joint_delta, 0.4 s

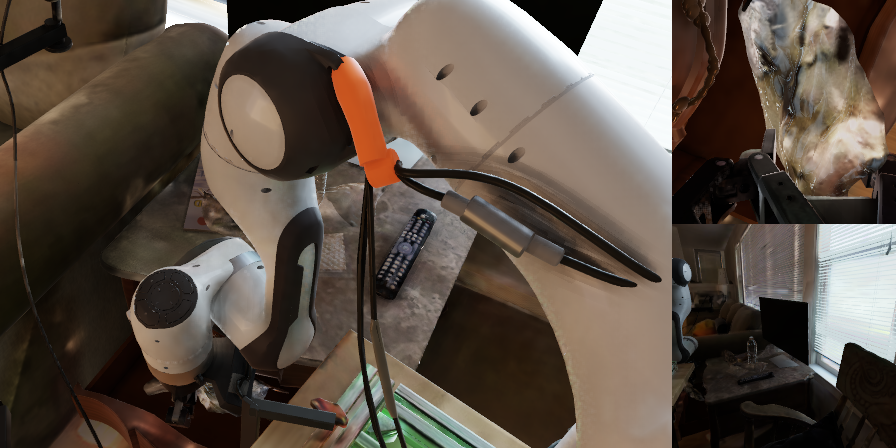R joints 78 71 3 -101 -92 169 51, 498 -20 -61, 10 -14 -98, -48 86 -17, 52. Camera 118 309 875, 32 -60 -73, -82 -56 10

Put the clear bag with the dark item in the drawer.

R554608463631408456588460
